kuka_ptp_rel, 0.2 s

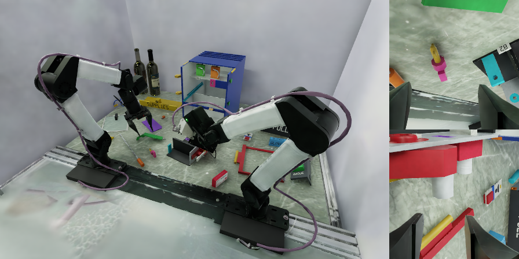R joints 70 69 30 -9 36 -33, 200 -96 103, 74 30 -60, 66 -17 73, 31. L joints -9 74 46 -56 13 -56, 185 208 88, 7 -25 -97, 71 -67 22, 54. Camera -447 -266 627, 77 29 -58, 35 -94 0

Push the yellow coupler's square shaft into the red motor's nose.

R: PTP_REL {A1 0.00, A2 0.10, A3 0.06, A4 0.00, A5 0.04, A6 0.16}
R: GRIP(30.5)
L: PTP_REL {A1 4.22, A2 -4.78, A3 -2.79, A4 0.32, A5 -2.49, A6 10.51}
L: GRIP(53.6)
